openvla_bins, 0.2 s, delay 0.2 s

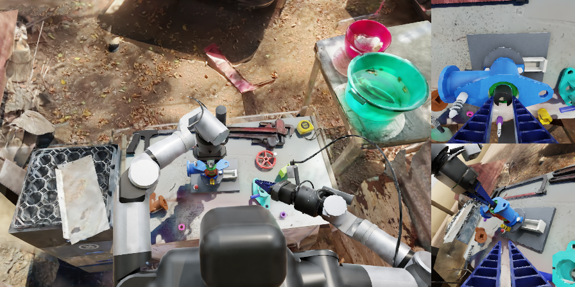R 160 142 1044, -78 -33 54, 60 -11 80, 12. L -19 76 1110, 1 44 90, 100 -5 1, 28. Camera 1204, -2 -44 -90

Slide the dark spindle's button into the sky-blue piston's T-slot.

128 128 128 128 128 128 28 127 128 128 127 129 128 106
